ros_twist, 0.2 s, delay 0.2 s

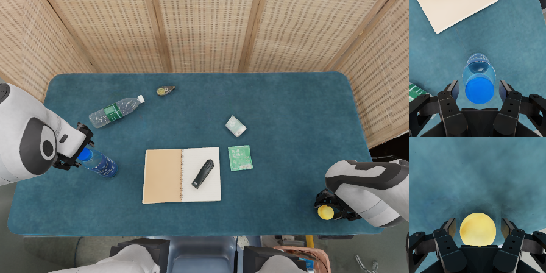R 228 -424 26, -24 17 -96, -47 -88 -4, 65. L 331 405 208, -1 0 -100, -94 35 1, 59. Camera 150 15 867, 37 2 -93, 7 -100 0

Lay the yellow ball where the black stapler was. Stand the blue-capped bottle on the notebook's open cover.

right_twist: {linear: {x: 0.000, y: 0.000, z: 0.000}, angular: {x: -0.03, y: 0.00, z: 0.00}}
right_gripper: {position: 0.000}
left_twist: {linear: {x: 0.003, y: -0.001, z: 0.003}, angular: {x: 0.00, y: 0.02, z: -0.01}}
left_gripper: {position: 0.000}
